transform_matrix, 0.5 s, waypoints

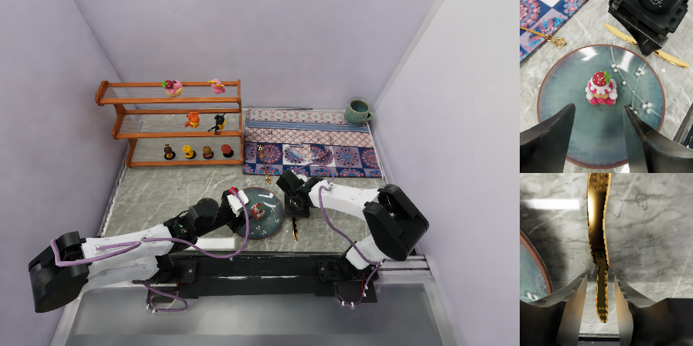R 195 -143 18, 25 -1 -97, 0 -100 1, 32. L 180 36 123, 53 -78 -34, -84 -55 -4, 54. Camera -122 8 859, 52 -2 -86, -2 -100 2
right matrix: 0.969 0.003 0.247 0.195 0.005 -1.000 -0.008 -0.143 0.247 0.009 -0.969 0.018; gripper: 0.032
left matrix: 0.150 -0.837 0.527 0.180 -0.303 -0.546 -0.781 0.036 0.941 -0.043 -0.335 0.123; gripper: 0.054

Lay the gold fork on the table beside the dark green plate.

right matrix: 0.971 0.003 0.237 0.193 0.004 -1.000 -0.001 -0.143 0.237 0.002 -0.971 0.026
left matrix: 0.165 -0.819 0.549 0.184 -0.303 -0.572 -0.762 0.043 0.939 -0.041 -0.343 0.127
